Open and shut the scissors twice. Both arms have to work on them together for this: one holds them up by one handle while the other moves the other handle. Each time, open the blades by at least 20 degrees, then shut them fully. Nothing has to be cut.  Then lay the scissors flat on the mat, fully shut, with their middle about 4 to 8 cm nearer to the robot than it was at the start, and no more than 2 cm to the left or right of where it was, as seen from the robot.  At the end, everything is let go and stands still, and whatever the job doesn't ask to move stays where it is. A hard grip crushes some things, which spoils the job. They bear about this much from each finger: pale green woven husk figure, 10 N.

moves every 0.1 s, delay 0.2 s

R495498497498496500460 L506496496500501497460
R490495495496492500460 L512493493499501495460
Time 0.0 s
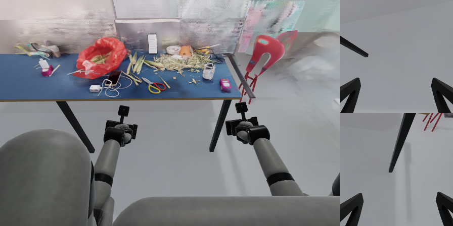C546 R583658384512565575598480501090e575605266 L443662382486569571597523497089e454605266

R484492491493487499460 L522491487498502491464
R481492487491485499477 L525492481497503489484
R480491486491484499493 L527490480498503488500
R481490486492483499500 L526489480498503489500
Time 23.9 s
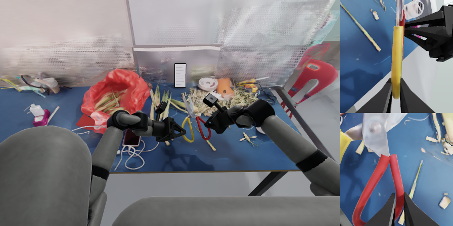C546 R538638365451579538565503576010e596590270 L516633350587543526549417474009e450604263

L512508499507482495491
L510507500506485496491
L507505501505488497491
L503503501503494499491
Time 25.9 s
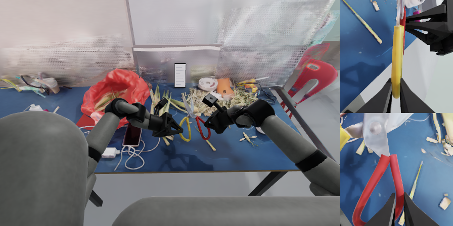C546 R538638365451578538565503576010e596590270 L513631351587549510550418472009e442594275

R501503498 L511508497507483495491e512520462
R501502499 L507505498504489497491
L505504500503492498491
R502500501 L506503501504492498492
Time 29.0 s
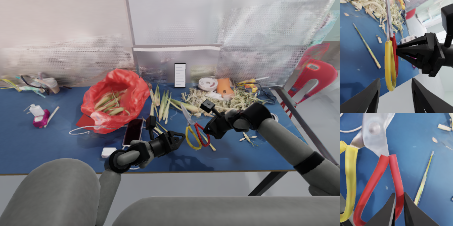C546 R536644359454583531564507576010e595590271 L510630344577529557549416477040e447607238

R499526481492500487492 L492498491
R502528483493501486492 L499500494
R503516493496501491492 L501501497
R502517494496500492492 L501501497
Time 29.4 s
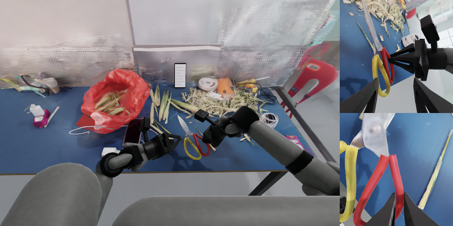C546 R536652352467592523565504576010e593590273 L507629341577530557550416477044e445606235

R503524492495500489492 L501501497
R501522491495500490492 L501501497
R499517495496500493492 L501501498
R502516499497500492492
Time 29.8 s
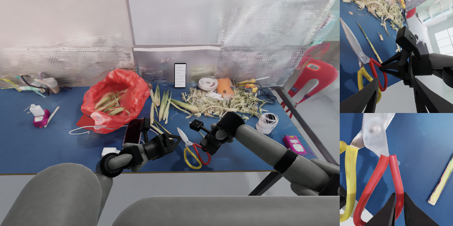C546 R537662347480597514565502576010e589590277 L507629341577530556550416477044e445606235

R503513502499500494492 Le494497501
R500510502 Le494497501
R501506504
R502505503
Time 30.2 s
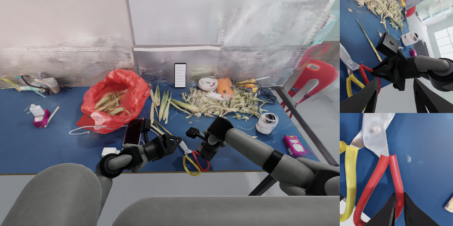C546 R536669345488599509565501576010e584591279 L507630339578530555549416477044e444605235

R502504502
R502503502
R502502502501501500516e502496503
R502502503501500500516e502496503
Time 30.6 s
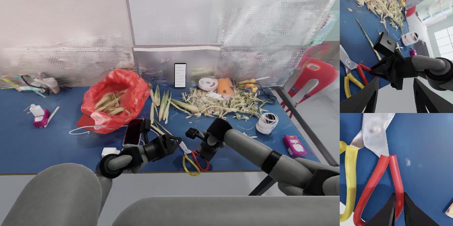C546 R536670346488599510565501576010e583591279 L507630340578530555549416477044e443605235

R503502501501500499513
R500500500500500500500 B500500500
R500500500500500500500
hold
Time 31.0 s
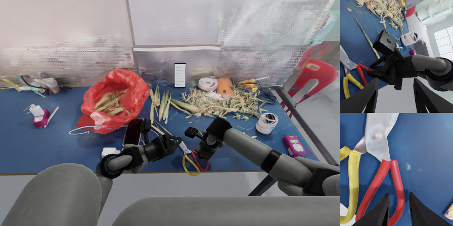C546 R535669346487599511565500576024e583591280 L507630340578530555549416477044e443605235

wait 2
R501503500
R501505500
R501504500
R501502500
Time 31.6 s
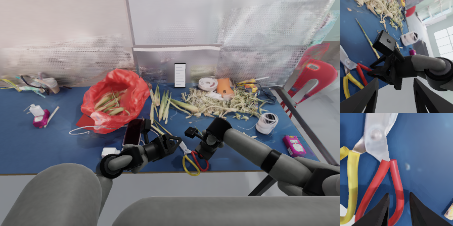C546 R535670346487598511565500576024e583591280 L507630340578530555549416477044e443605235

R505494500
R509486500
R509475499503500505513
R508470499505501511513
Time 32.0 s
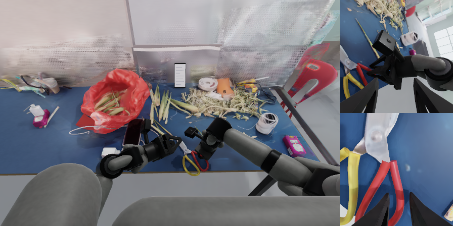C546 R535668346486598511564501577024e586590279 L507630340578530555549416477044e443605235

R507469499506501513515
R505475494505501512509
R503489492502500507505
R503500495e507496496
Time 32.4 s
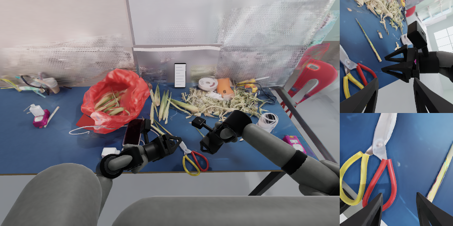C546 R537653348470593521565504576044e594589273 L507630340578530555549416477044e443605235

R502503497
R504502500
R503501500
R503501500
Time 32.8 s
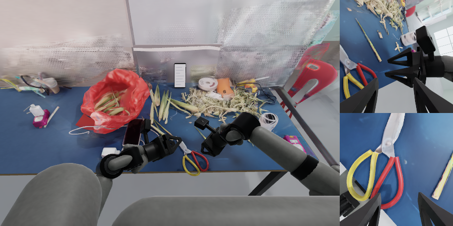C546 R537654346467592520565507576045e596589270 L507630340578530555549416477044e443605235

R502501501
hold
hold
hold
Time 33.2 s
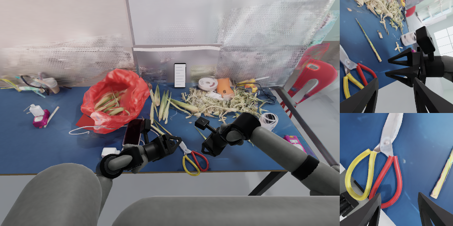C546 R537654346468592520565506576045e596589270 L507630340578530555549416477044e443605235

hold
hold
hold
hold
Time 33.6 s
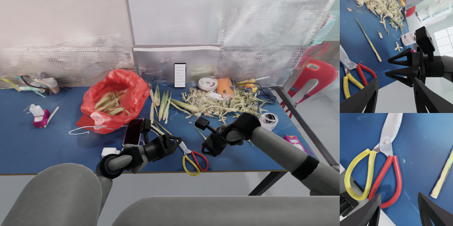C546 R537654346468592521565506576045e596589270 L507630340578530555549416477044e443605235

hold
hold
hold
hold
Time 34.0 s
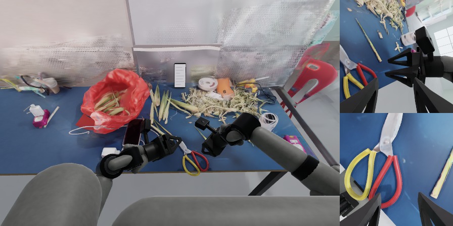C546 R537654346468592520565506576045e596589270 L507630340578530555549416477044e443605235

hold
hold
hold
hold
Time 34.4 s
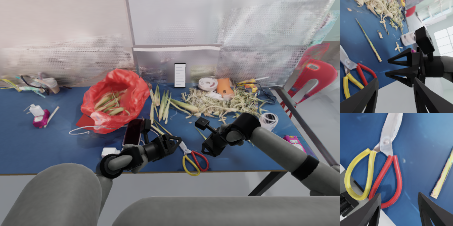C546 R537654346468592520565506576045e596589270 L507630340578530555549416477044e443605235

done
